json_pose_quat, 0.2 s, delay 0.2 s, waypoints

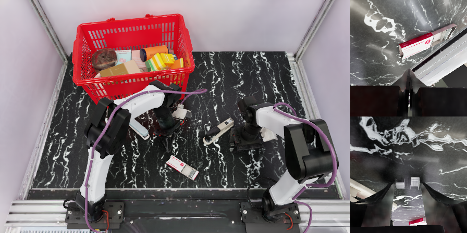R 254 -212 16, 0 1 -100, -99 -14 -1, 44. L 225 47 57, -41 -29 -87, -47 -75 47, 0. Camera -170 13 957, 51 1 -86, 0 -100 -1
{"right": {"position": [0.254, -0.212, 0.016], "rotation": [0.005, -0.754, 0.657, 0.002], "gripper": 0.044}, "left": {"position": [0.225, 0.047, 0.057], "rotation": [0.207, 0.922, -0.288, -0.156], "gripper": 0.000}}

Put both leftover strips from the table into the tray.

{"right": {"position": [0.254, -0.213, 0.016], "rotation": [0.004, -0.753, 0.658, 0.002], "gripper": 0.036}, "left": {"position": [0.225, 0.047, 0.058], "rotation": [0.205, 0.923, -0.286, -0.154]}}
